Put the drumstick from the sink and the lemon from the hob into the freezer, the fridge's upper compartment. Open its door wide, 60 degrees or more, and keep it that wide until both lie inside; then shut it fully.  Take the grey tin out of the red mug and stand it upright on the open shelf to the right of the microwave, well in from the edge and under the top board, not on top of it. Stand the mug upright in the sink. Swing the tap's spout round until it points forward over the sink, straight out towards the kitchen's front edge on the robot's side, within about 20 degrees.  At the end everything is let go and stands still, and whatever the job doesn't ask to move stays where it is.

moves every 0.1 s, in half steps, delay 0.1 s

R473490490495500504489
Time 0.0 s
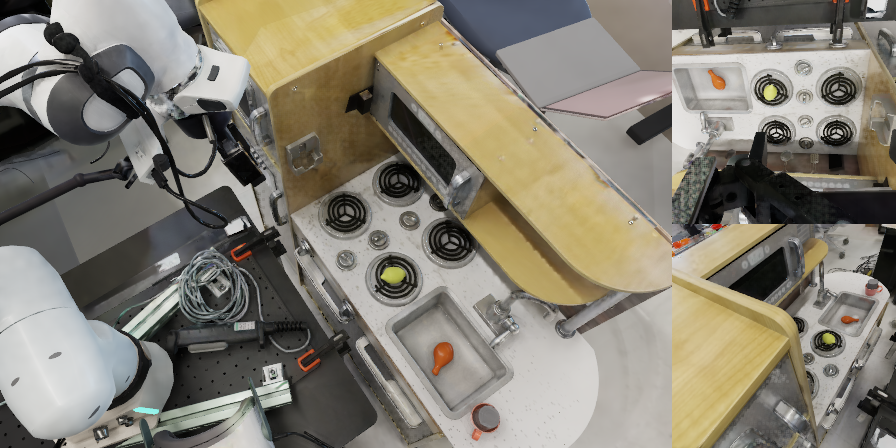C564 R468667356527596501448514585087e372589263

R445480483493500509489
R422468477490500512492
R407460482488500513488
R398458488488502513488
R397462492488502513490
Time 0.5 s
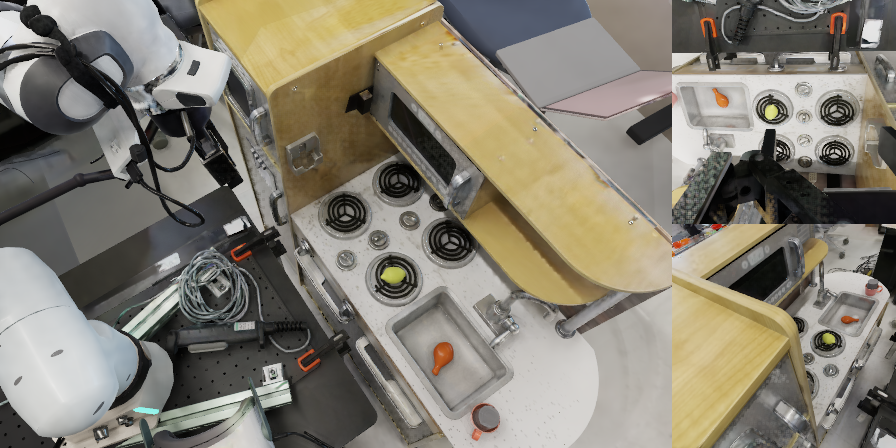C564 R457664353521598494447516583065e371591259

R397472503486504514487
R397480514483504512488
R397486522483504512489
R401496538481504511490
R404502547481506511492
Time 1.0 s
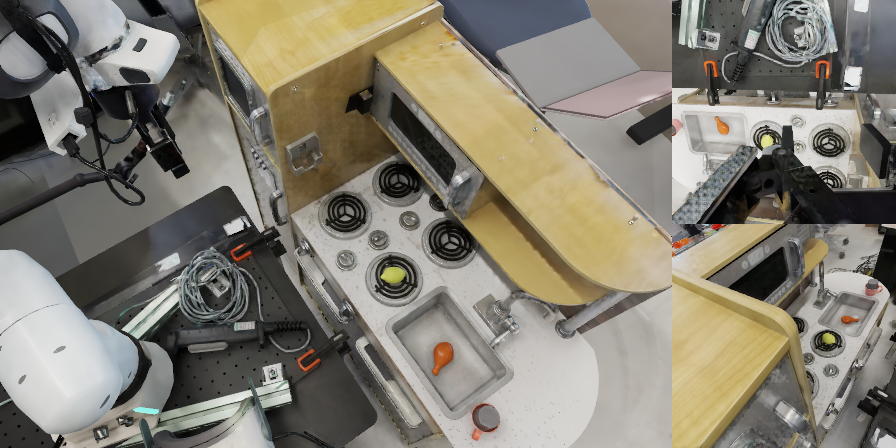C564 R441661353516598486446521582052e371592257

R411506553481506511492
R413512561480506509495
R417514566482506509500
R418516568481508507500
R420518569482508504500
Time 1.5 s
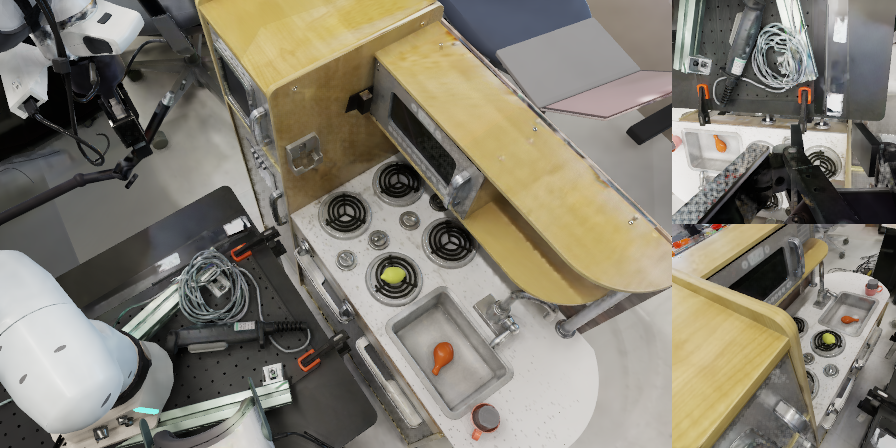C564 R426665362514596476447528580041e375587265

R424520572482510502500
R428520572484510502500
R433522573485510499500
R437524573485510495500
R443524573486510490500
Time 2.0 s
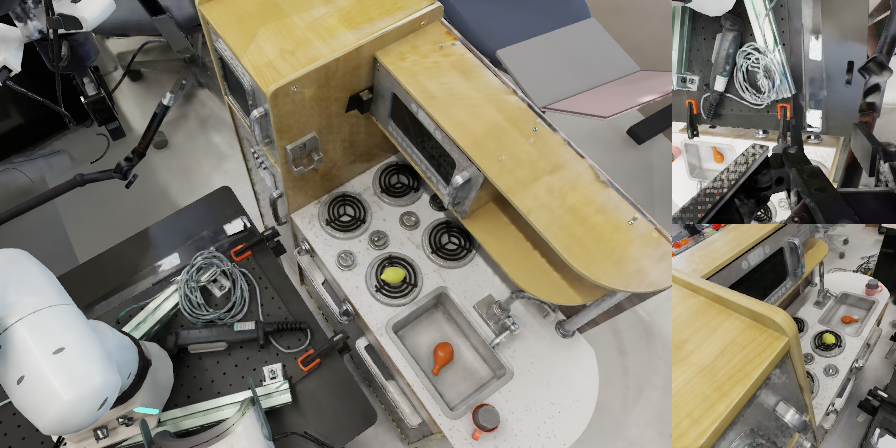C564 R412671374515594468450535579041e382581279

R454530578491510482500
R461534582496512476500
R467538586499512475500
R481546590506512470500
R495552593510512469500
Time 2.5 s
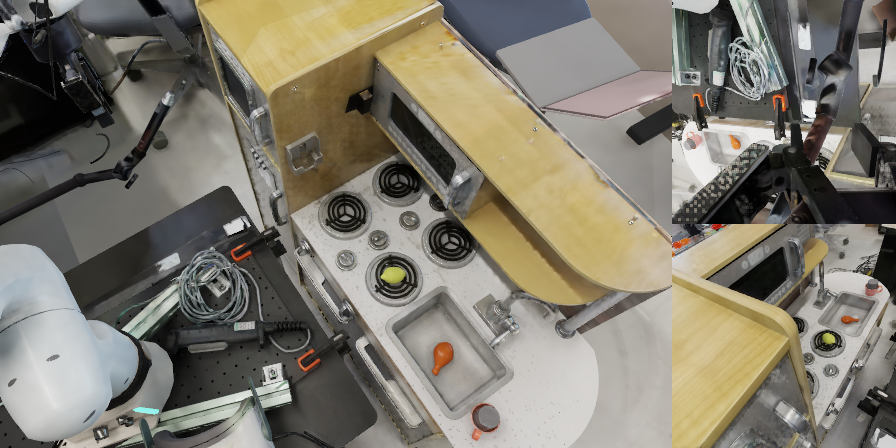C564 R404678385530588464462546580041e395578297

R515556588515514469500
R526562578515516469500
R540564564513516466500
R550560552513514459500
R560552544514512455500
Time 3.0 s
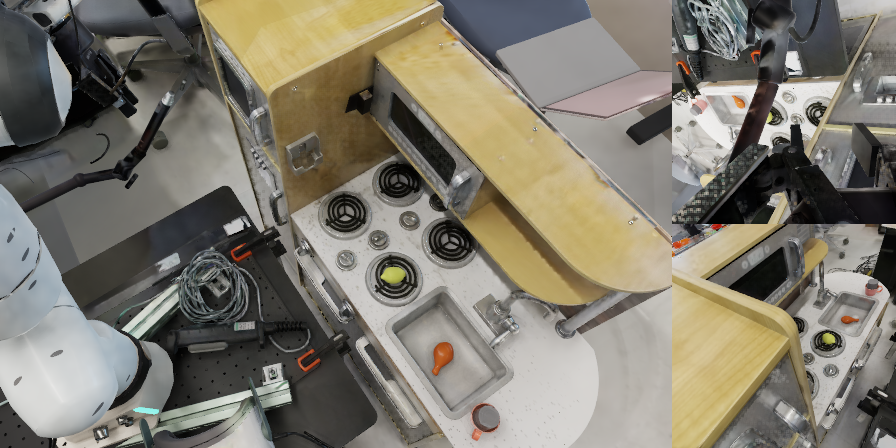C564 R412690399552580471480544587041e419582320

R567542540515512452500
R576536534516510450500
R581532531518510449500
R583528525518508449500
R586526520518508449500
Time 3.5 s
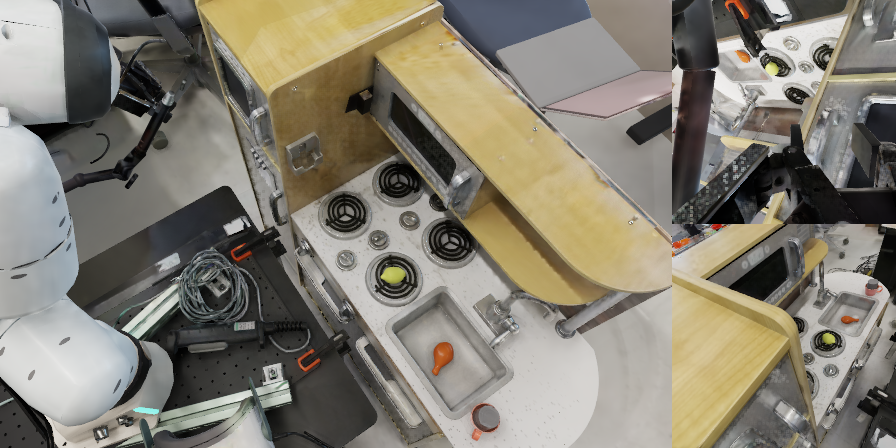C564 R424698404572565476496539592041e423589332

R588524515518508449500
R591522512518506449500
R590520508519504451500
R589518504517504453500
R562510501511502466500
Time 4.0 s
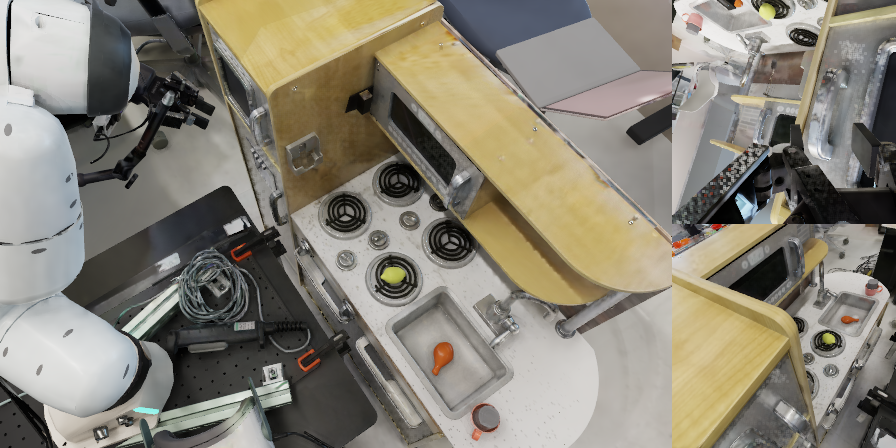C564 R441703406588543479509527596041e424596341

R556508497508502476500
R552502496507500483500
R551498494505500485500
R542496493502500489500
R536498494502498493500
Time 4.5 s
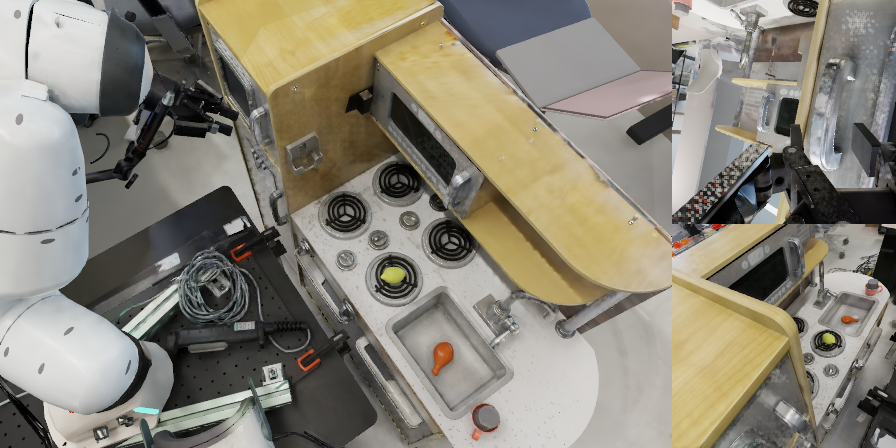C564 R452707405592533479514521597041e425600345

R532500495
R532502495
R532504495
R530504496
R527504497
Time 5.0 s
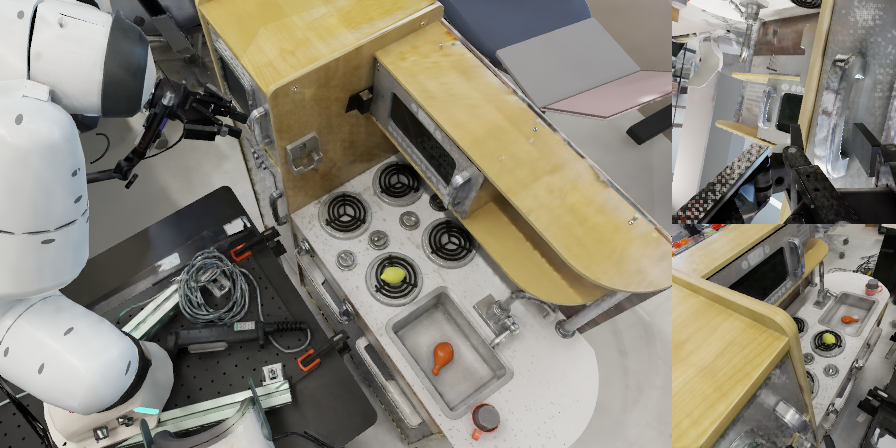C564 R456707404593531479515521597041e426600345

R525504498
R527504497
R523502498
R519500500
R515500499
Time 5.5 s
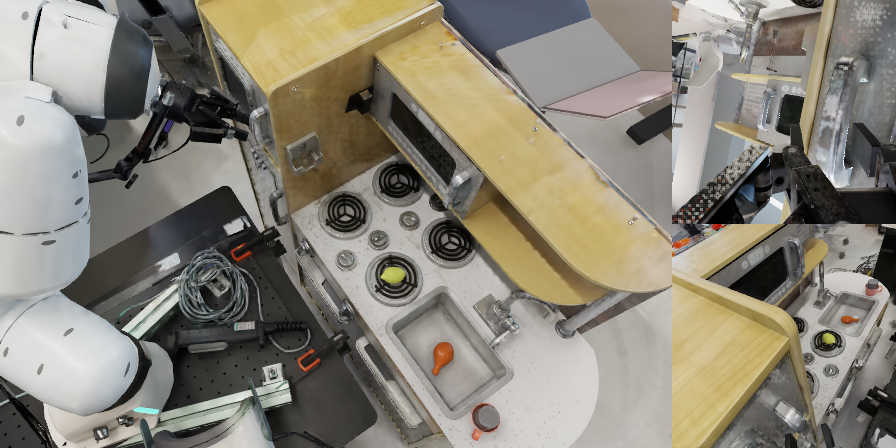C564 R459708404593531479515521597041e427600345

R511498500
R510498499
R508494499
R504494499
R502494499
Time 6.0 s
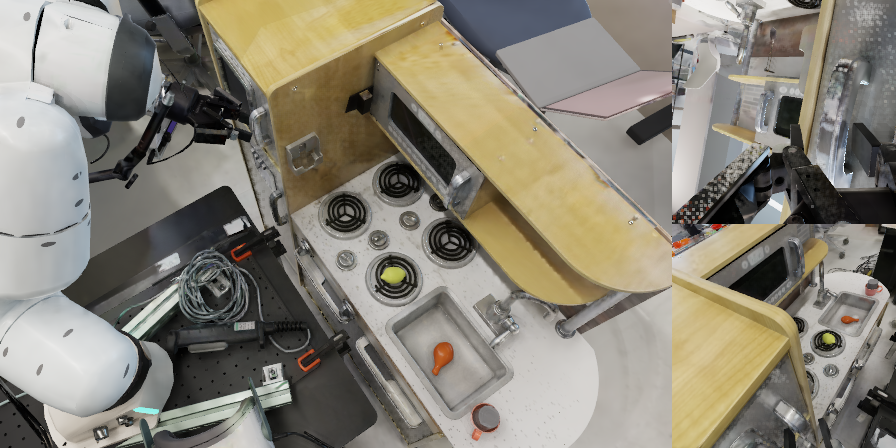C564 R460709404593531480514520597041e428600344

R500496500
hold
hold
hold
R503502503500502500460
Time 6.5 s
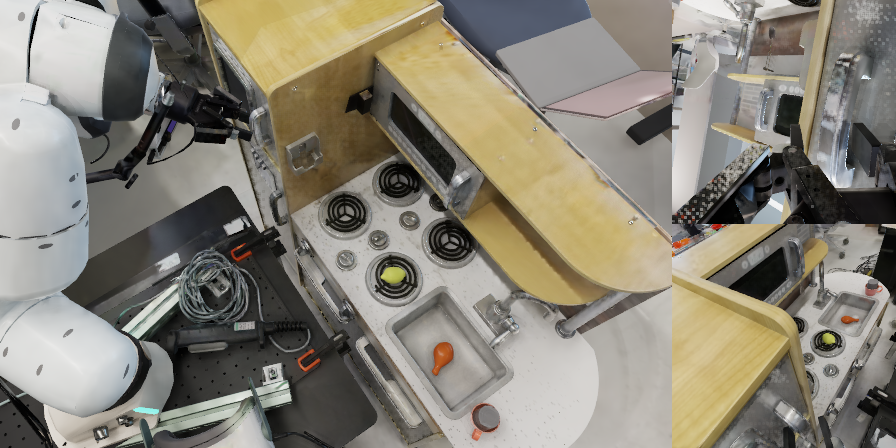C564 R460708404593531481513520597041e427599343

R508502506500502500460
R508502506500502500461
R509500497497504499471
R490500484499508503476
R472500476498512505476
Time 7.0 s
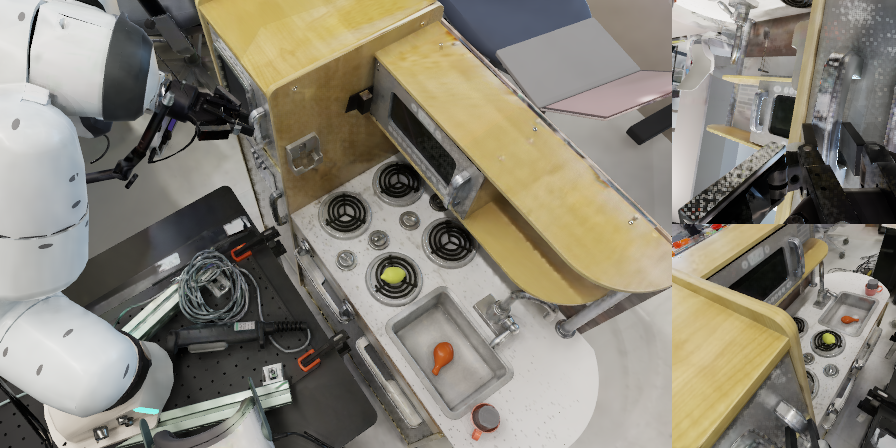C564 R460708405593532482512519597024e427599343

R444502467500518511476
R417502457500522517490
R395502457499524520490
R384502461499524520490
R384502467499522520490
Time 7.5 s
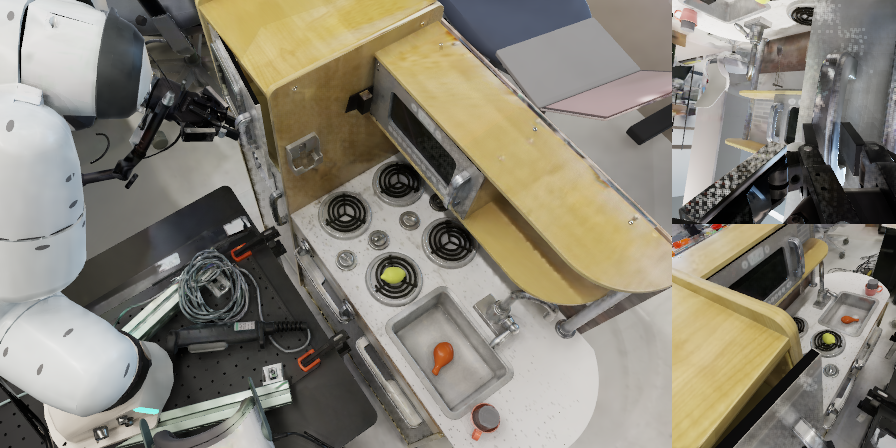C564 R450708401589540476519516597023e425597342

R381502477497522520490
R380504485497522520490
R384504490496522518490
R384504501498522518490
R382504508498524518490e469528532
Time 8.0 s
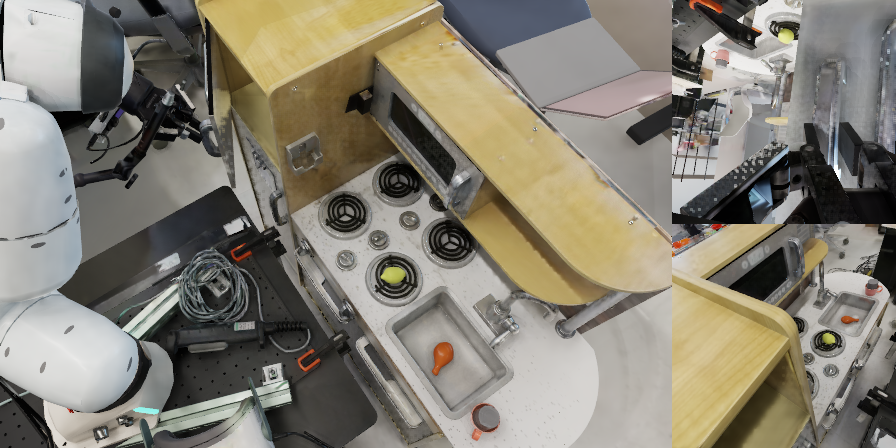C564 R434708399582549470527514595022e421597342

R384506514498524518490e468532535
R383506523498522518490
R386506530498522518490
R391508539498522518490
R397508545500524517481
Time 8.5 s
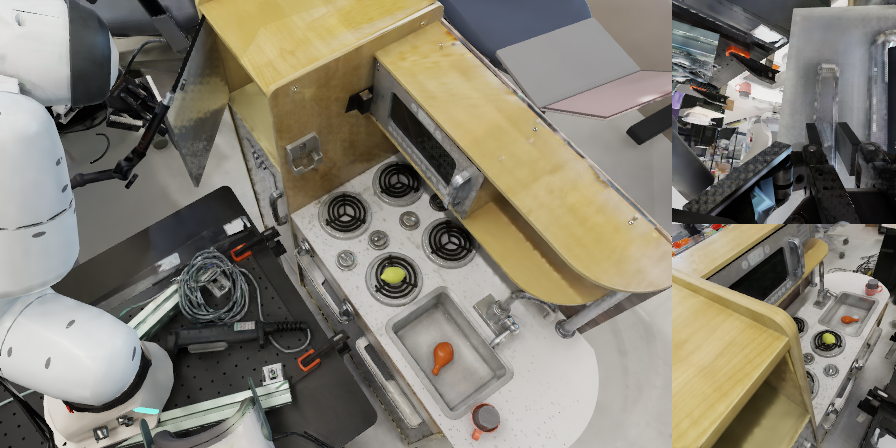C564 R417707402573558464535513593019e416599345

R422508538497520514481e468544541
R429510540497518514481e465544538
R438510539498514511490
R440510541498512511490
R446512538497510510490
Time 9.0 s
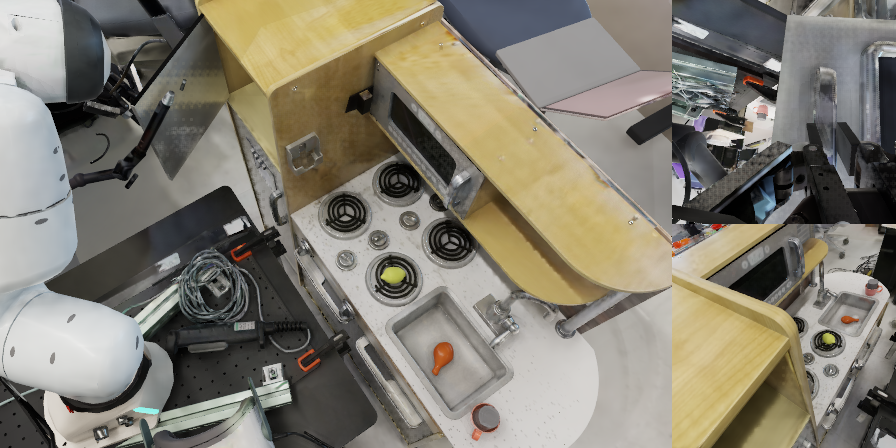C564 R406707408566564460542513590018e412602349

R460512529494510508490
R465512527494510506490e473534525
R469512526494508506490e470530523
R469512526496508508490
R469512526496506508490
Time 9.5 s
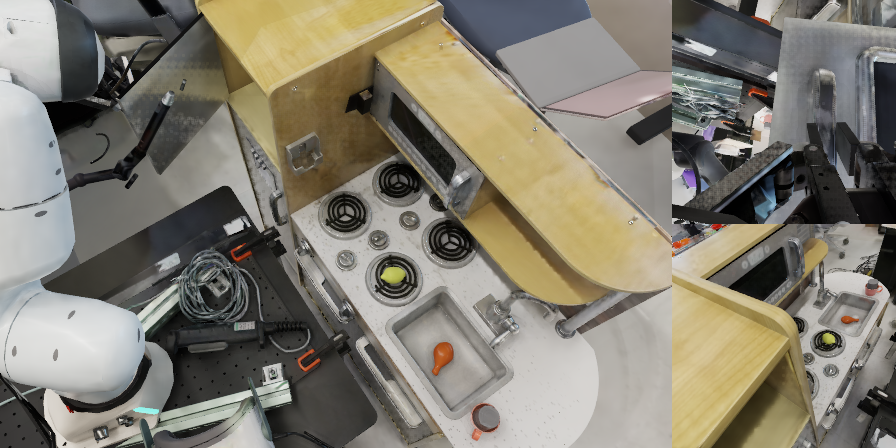C564 R401707411562566458546512588018e409605350

R469512526494504508490
R469512526494504508490
R474514522494504508490
R481514517494504506490e478524516
R486514514493504505490e479522514
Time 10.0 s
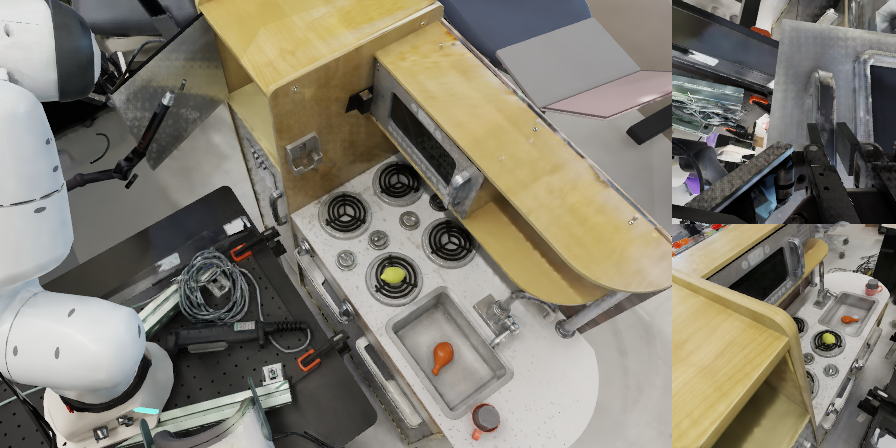C564 R398707414560568459547512588017e407606351

R487514511493502505490
R489514510493502505490
R490514508494502506490
R490514508494502506490
R492514507494500506490
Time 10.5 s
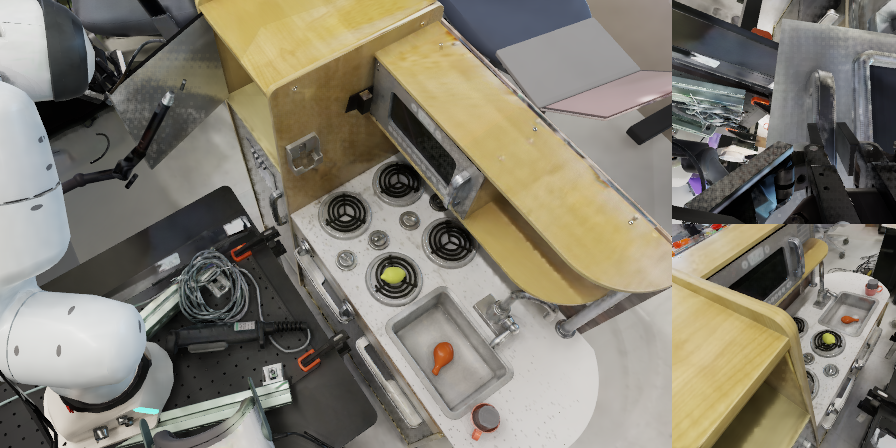C564 R397707415560568458548512587017e405606352

R492514507493500505490
R494514506493500505490
R497506503493500505533
R500500500493502505533
R500498500495502504533
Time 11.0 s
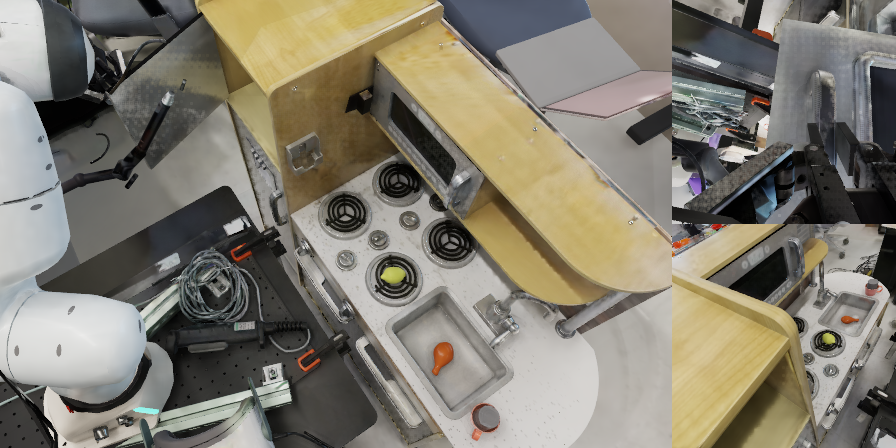C564 R397707415560568458547513587021e405606352

R495498498495502504524
R473486508495500504516
R454474519495500504507e464520511
R440458511492494507500e459512504
R432448494486490507500
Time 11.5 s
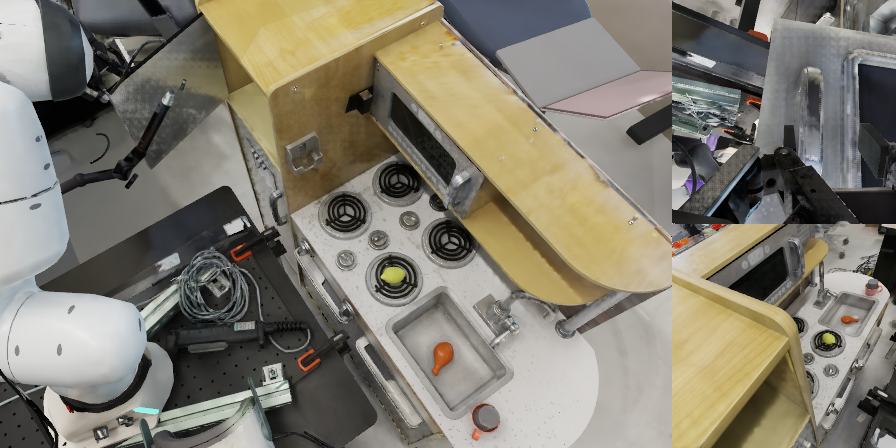C564 R396705418559570459546512588050e404606351

R442446457479482512500
R457446428475476513500
R473444408472470516500
R486442390473468518500
R496440382473466518500
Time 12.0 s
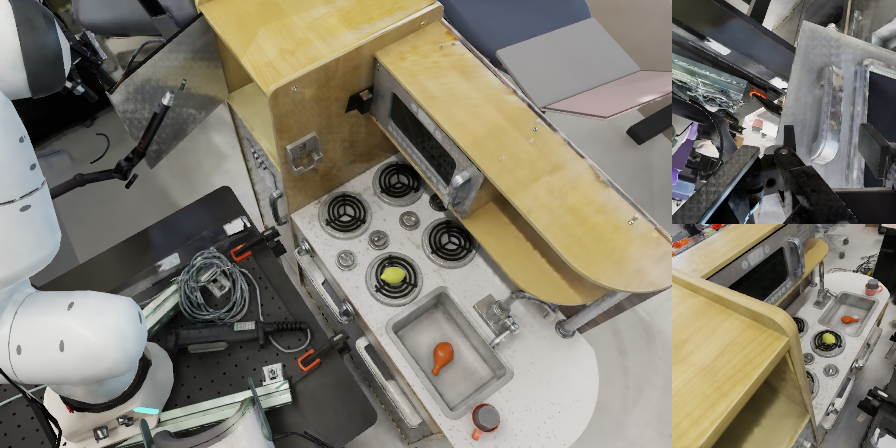C564 R387696413560570461529525592050e401601346

R504444382475466520500
R516448384475466520500
R524452383475464520500
R527460397480470516500
R535466401480472516500
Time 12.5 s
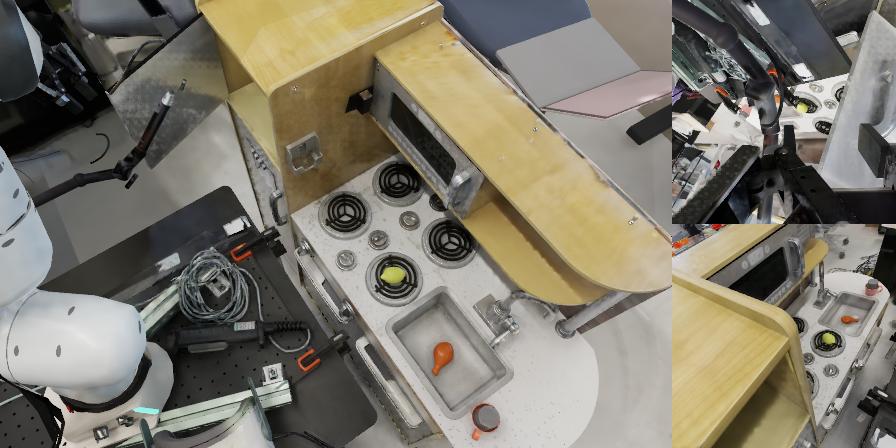C564 R388687399560572464508539592050e403589332

R541470400480470516500
R551474399480470516500
R561474397480470516500
R564476399482470515500
R566478400482472515500
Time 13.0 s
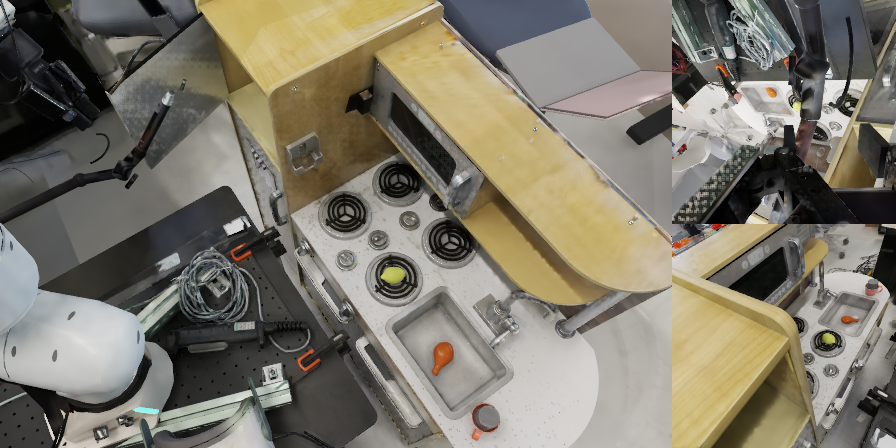C564 R396682386560573467487550586050e404579313

R569480403483472517500
R573482406483472517500
R577486411483472517500
R579490412483472517500
R578492415483472517500
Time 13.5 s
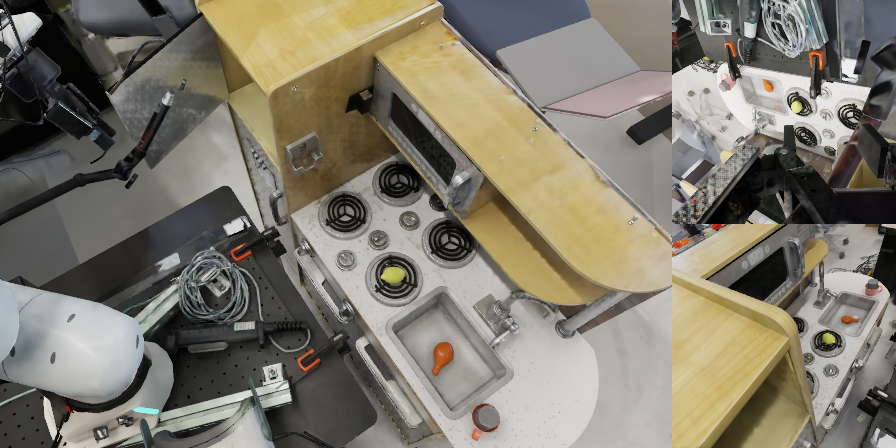C564 R411678371558575470464557574050e401576288

R577498419480470516500
R575500424480470516500
R574508429482470515500
R576510433483470512500
R578512438484470510500
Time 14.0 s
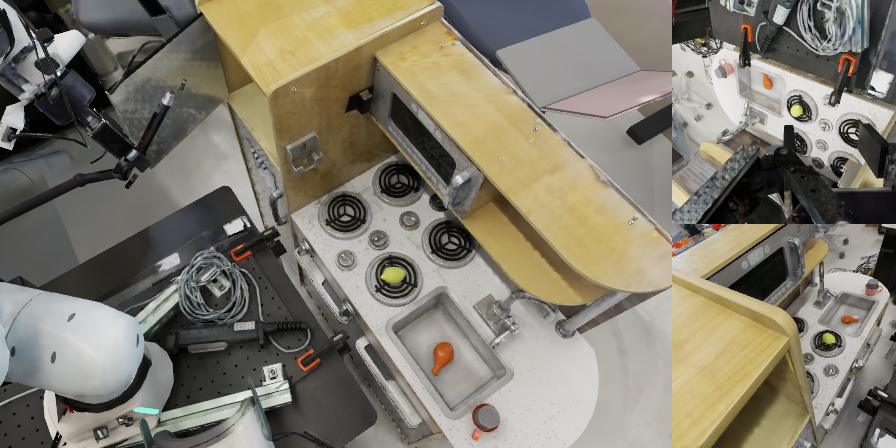C564 R425678361556578470448560561050e400577272

R581512441486470509500
R584512443486470509500
R582512445487470511500
R583512447485470512500
R584514451486470514500e496528436
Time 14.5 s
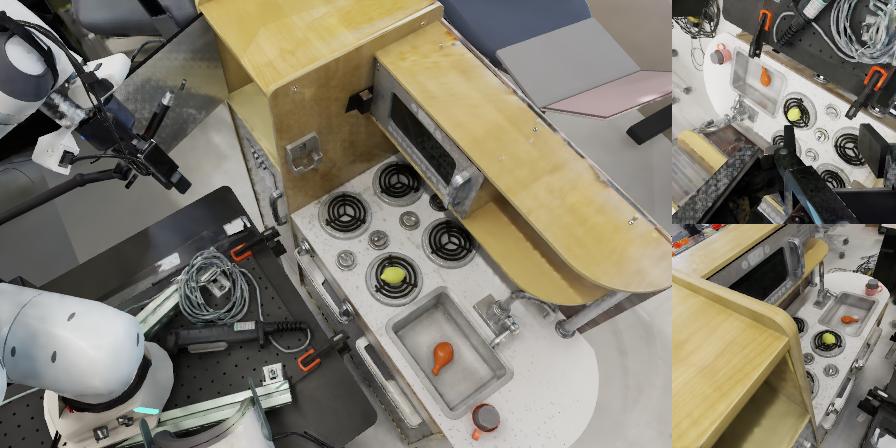C564 R440681352554580473434560545050e402580259

R585514453486470514500e492526443
R591518457483470512500
R596520459481470513500
R595524464479470512500
R594530471478470510510
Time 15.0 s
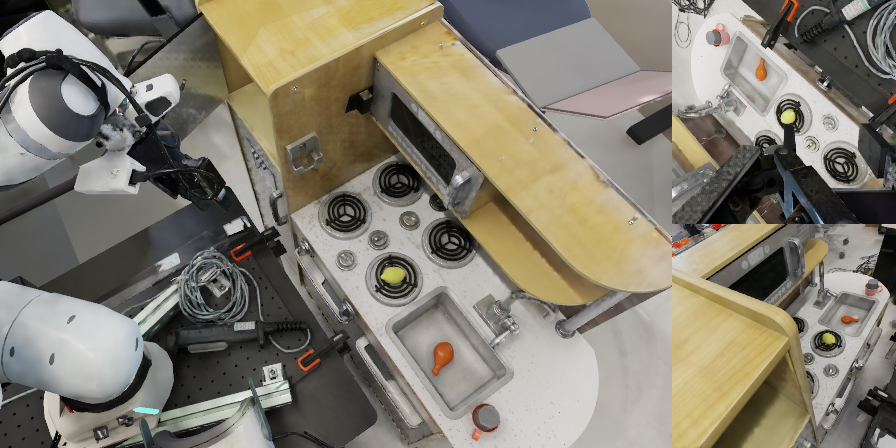C564 R458684345550583475420555524050e403583252

R593536475477470508510
R591542480475470507508
R589550481474470505506
R588556484474470505506
R588560484474470505505
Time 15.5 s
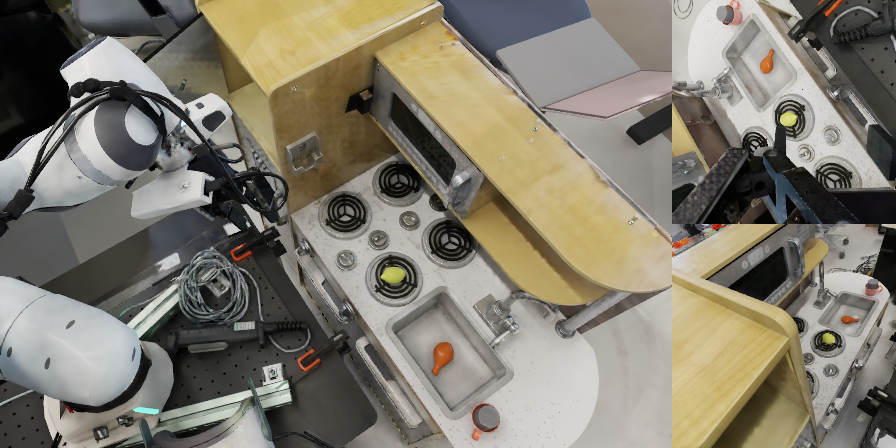C564 R472690343551583476415553503064e404581256

R587564482473468508500
R586566480474468509500
R584564480474468509500
R586562484474468509500
R587564488474468509500
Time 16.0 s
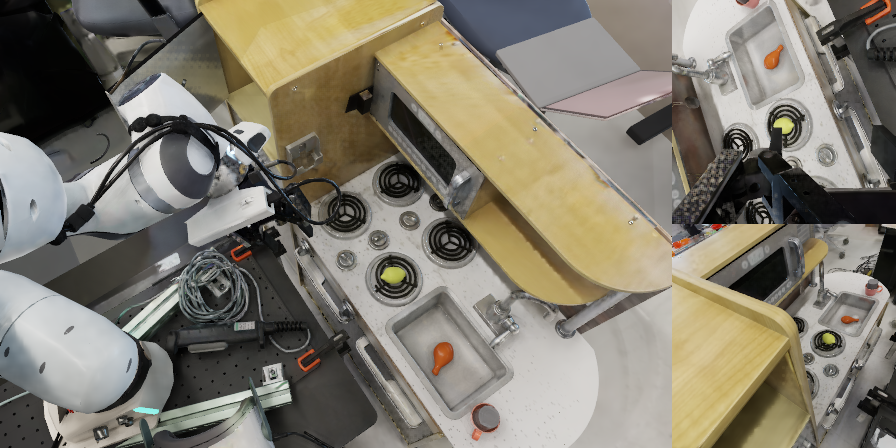C564 R485702339551583477414547478066e410577268

R590566489474466509500
R590570489473464508500
R590572489472464506500
R590574489472464506500
R588574490472462504500
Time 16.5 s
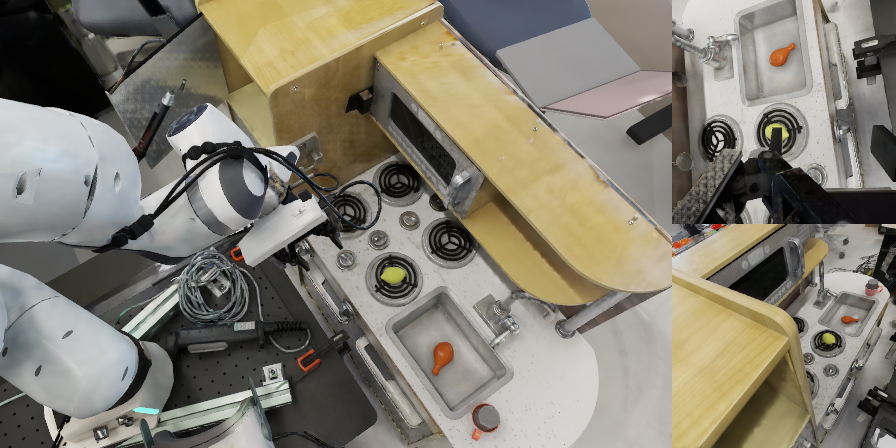C564 R498713337552583478420538453066e419575283

R588576490474462505500
R587576488475460507500
R588578485476460509500
R590578485476460511500
R588578484476460511500
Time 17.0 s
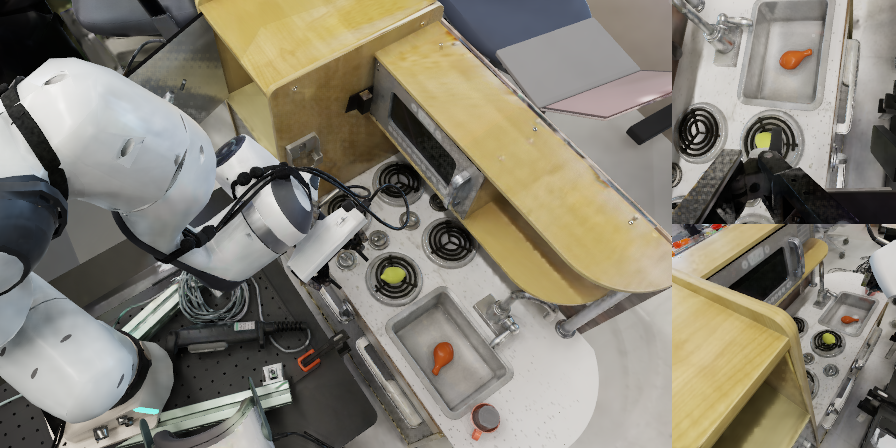C564 R512726334553582480435525428066e433579301

R588580484479458512500
R586582484479458512500
R585582482479458514500
R585584482479456514500
R584586485479454514500
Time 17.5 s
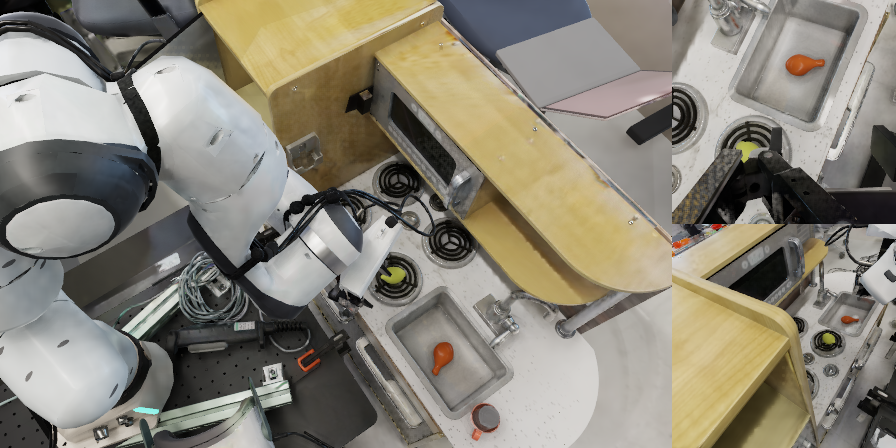C564 R523736330552584484453512413066e445586312

R584588485479452514500
R582588486479452514500
R581590488481452513500
R578590493484452514500
R576592494486452515500
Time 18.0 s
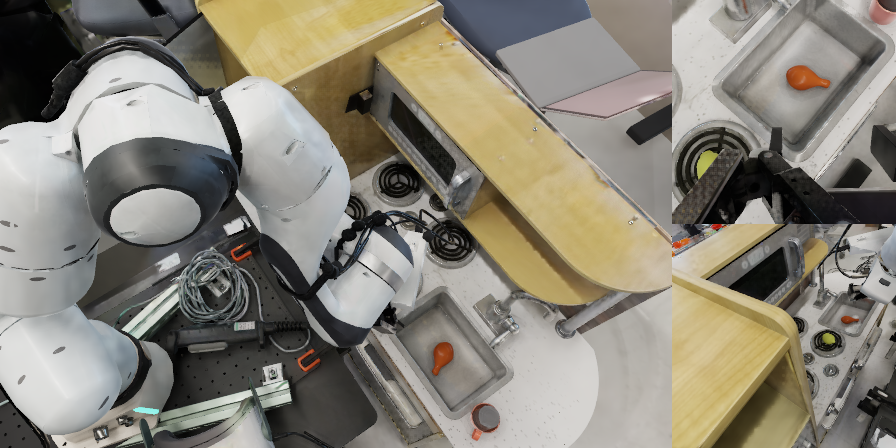C564 R536748324549586487479497402066e459598319

R574592493487452517500
R573592491487452517500
R571592492489452517500
R572592493489450517500
R568592495489452517500
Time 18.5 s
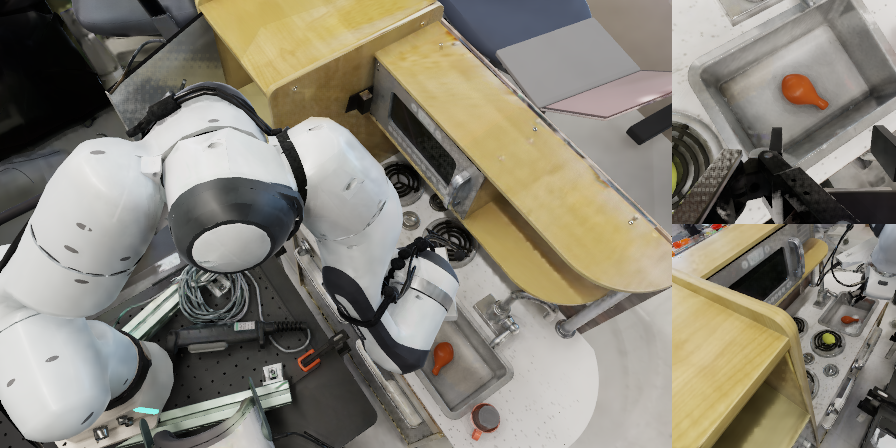C564 R548760319544590492510486401066e473612318

R552574503494464513500
R548570508495468510500
R542564510495470510500
R540558511497472510500
R536552511496476508500
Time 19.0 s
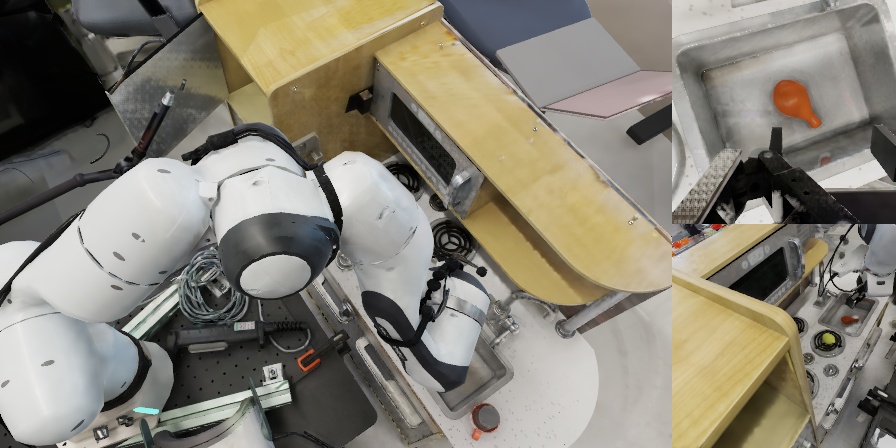C564 R556770315538592494532481407066e481626316

R532548506498480507500
R527544505498482505500
R525538506498484505500
R521536505499486504500
R521534505499488504500
